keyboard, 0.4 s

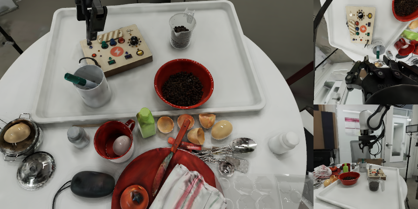R -155 328 355, -30 95 -7, 45 7 -89, 59. Camera 546, 0 89 45, 100 0 0

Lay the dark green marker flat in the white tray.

> a18 f17 s22 k2 e3 j1
